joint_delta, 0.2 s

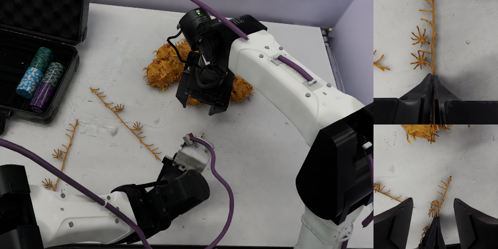R joints 26 115 101 -62 11 42, 377 -125 119, 29 -6 -96, -28 -96 -2, 55. L joints -69 113 56 16 -32 -24, 244 -91 24, 73 -39 -56, -48 -88 -1, 4. Camera 3 1 717, 47 -14 -87, -5 -99 13

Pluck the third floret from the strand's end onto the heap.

R518522412509427570500 L500500500500500500496
